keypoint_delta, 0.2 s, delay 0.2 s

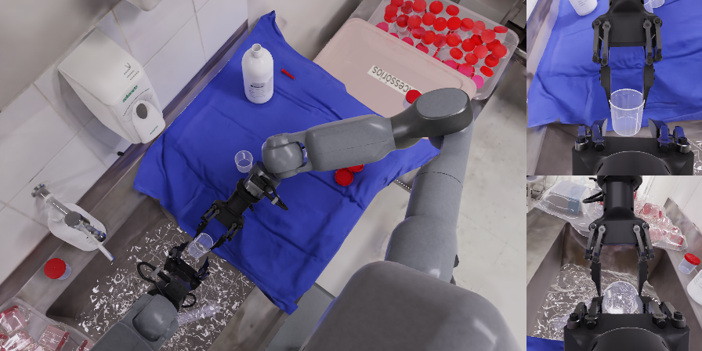R -149 1119 236, -63 53 -57, -77 -31 56, 47. L -167 1136 218, 17 75 64, 77 31 -56, 62. Camera 1498, 0 94 35, 100 0 0

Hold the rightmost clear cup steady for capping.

R500500500497499502504502497 L503509510496498503503500498
